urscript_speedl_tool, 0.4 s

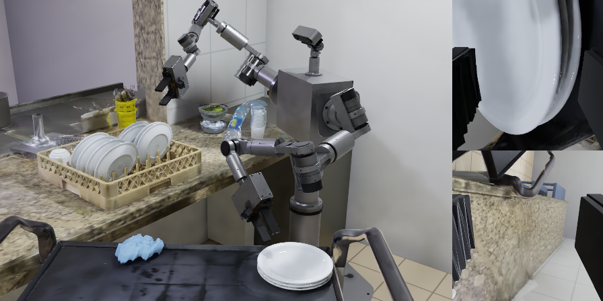R -235 456 1835, -36 39 -85, -16 -92 -35, 51. L 125 730 1306, 41 65 -64, -36 76 55, 50. Camera 844, 0 34 94, 100 0 0

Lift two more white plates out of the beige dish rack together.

speedl(in_tool([0.000, 0.000, 0.000, 0.00, 0.00, 0.00]), a=5) # right
rq_move(71) # right
speedl(in_tool([0.002, -0.010, -0.054, 0.28, 0.00, -0.01]), a=5) # left
rq_move(79) # left
